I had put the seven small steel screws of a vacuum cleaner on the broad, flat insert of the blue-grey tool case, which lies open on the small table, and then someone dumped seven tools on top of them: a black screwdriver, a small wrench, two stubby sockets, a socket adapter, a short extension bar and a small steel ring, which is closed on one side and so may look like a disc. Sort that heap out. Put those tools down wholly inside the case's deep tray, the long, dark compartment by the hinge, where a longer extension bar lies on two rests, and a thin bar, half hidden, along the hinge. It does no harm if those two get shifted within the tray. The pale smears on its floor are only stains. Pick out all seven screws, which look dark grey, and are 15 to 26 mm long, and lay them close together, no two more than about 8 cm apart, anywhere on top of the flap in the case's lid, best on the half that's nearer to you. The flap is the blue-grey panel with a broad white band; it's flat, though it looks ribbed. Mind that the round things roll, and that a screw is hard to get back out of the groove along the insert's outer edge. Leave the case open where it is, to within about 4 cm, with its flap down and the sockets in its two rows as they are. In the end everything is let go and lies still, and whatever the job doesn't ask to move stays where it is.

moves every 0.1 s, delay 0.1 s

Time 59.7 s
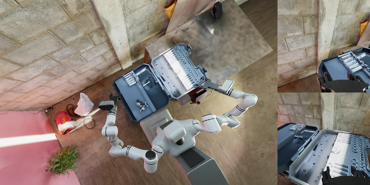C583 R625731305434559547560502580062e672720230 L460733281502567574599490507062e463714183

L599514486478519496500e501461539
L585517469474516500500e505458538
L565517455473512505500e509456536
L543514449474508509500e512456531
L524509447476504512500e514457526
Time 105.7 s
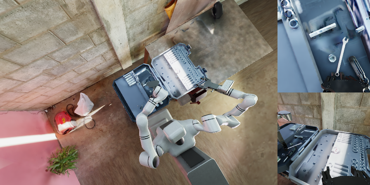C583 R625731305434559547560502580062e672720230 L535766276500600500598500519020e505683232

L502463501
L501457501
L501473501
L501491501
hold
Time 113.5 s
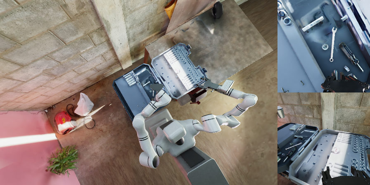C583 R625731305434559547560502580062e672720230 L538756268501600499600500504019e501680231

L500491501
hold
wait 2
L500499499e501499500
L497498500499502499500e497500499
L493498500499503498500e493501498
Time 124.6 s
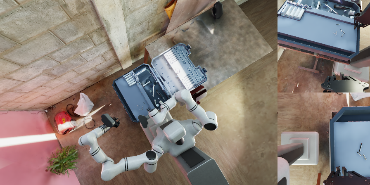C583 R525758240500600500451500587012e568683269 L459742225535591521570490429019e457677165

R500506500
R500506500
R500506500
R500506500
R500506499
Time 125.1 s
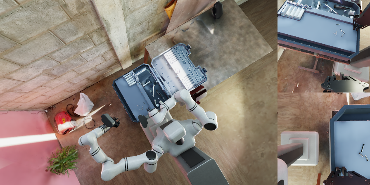C583 R525761240500600500451500587012e568685270 L459742225535591521570490429019e457677165

R500506499
R501504500
R500500500
hold
hold
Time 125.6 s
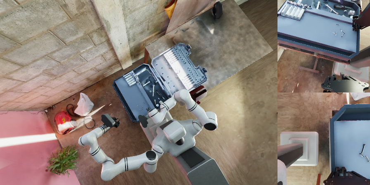C583 R525762240500600500451500587011e568685270 L459742225535591521570490429019e457677165

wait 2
R501503500
R502506499
R502506499501500500489
R502505499500500500490
R503503498
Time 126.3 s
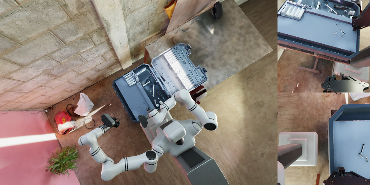C583 R524762240499600501451499587003e568685270 L459742225535591521570490429019e457677165

R503503498
R503499497
R503495497
R502480498
R499466501
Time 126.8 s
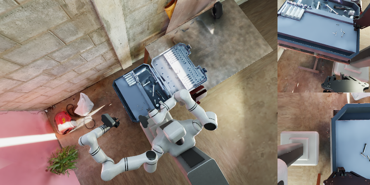C583 R526760239500600500450500587003e568685270 L459742225535591521570490429019e457677165

R498476502
R498492502
hold
hold
hold
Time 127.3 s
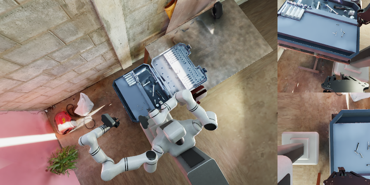C583 R525753239500600500450500587003e569680270 L459742225535591521570490429019e457677165

R500499505500503500497e503499503
R501498518499511501497e511499511
R503496537497522502497e523499523
R509496556495531502497e536498532
R518497572494540502497e549498536
R531499584495547502497e560499536
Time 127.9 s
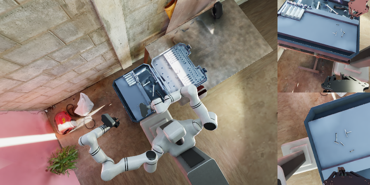C583 R528752256497600495484504599003e579679278 L459742225535591521570490429019e457677165

R548503591495551501497e570499532
R566506592496554499497e577498524
R582508589497556498497e579495513
R595508579498555497497e579493503
R604507566499553495497e573490493
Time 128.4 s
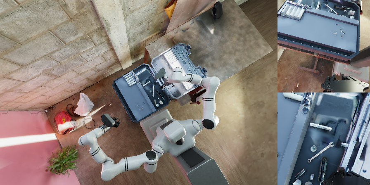C583 R558754301491599493571511570003e614678290 L459742225535591521570490429019e457677165

R605505551501549494497e563487486
R599502537502543494497e553486482
R586499524502534494497e541487481
R566497514502526495497e528489484
R539497507501515497497e516493490
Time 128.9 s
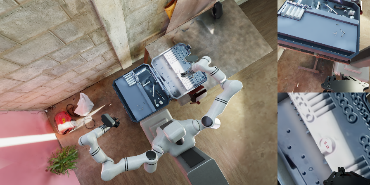C583 R605756322498600499600502501003e641672285 L459742225535591521570490429019e457677165

R516499503500506499497e506497496
R503500501
hold
hold
hold
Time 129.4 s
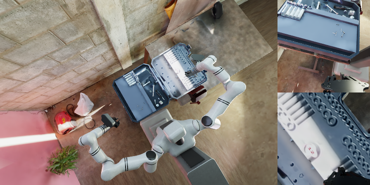C583 R612755323500600500600500491003e645671283 L459742225535591521570490429019e457677165

R501511500
R500520500
R501518498
R500510499
R501506500
R501502499500500500514
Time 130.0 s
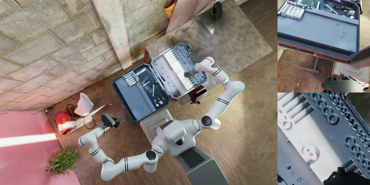C583 R612761323500600500600500492003e645673283 L459742225535591521570490429019e457677165

R501500499500500500511
R501495499500500500507
R502492499
R500485500
R500480501
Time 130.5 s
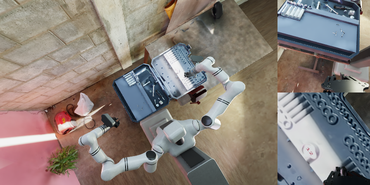C583 R612759323500600500600500492012e645672283 L459742225535591521570490429019e457677165

R500487501
R500495501
hold
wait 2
R494500500500498500500e497501502
R479500501500493502500e491503506
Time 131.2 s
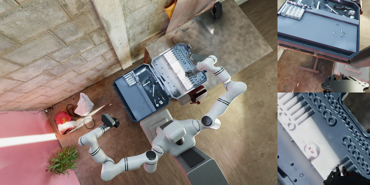C583 R612755323500600500600500492012e644671283 L459742225535591521570490429019e457677165

R458501501500487505500e481506511
R438500499499481507500e470509515
R420497493499475508500e458510518
R406495483499470508500e447509516
R398493472500465507500e437506512
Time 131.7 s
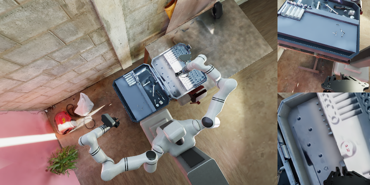C583 R583754322490599498596511525012e630674288 L459742225535591521570490429019e457677165

R394491459500462506500e429503505
R396490446501460505500e424501496
R403491434502458503500e422498485
R414493425504458501500e423496474
R427496419505459499500e428496464
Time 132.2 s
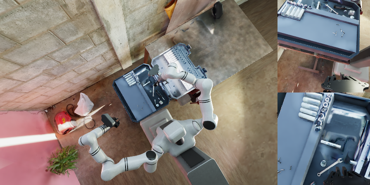C583 R533749297485598490555516582012e595674285 L459742225535591521570490429019e457677165

R443501419506460498500e435497456
R458505422506464496500e444498452
R470508429507468495500e453500450
R481511439507472495500e464501453
R489511453506478496500e474503460
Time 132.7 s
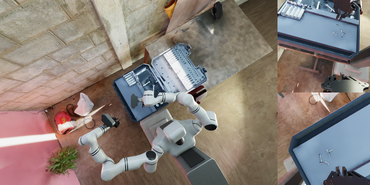C583 R509749258495600494493505600012e567673264 L459742225535591521570490429019e457677165

R494509466505484497500e482503470
R498506480503491497500e489503480
R500503493502497498500e495502490
R500502499
hold
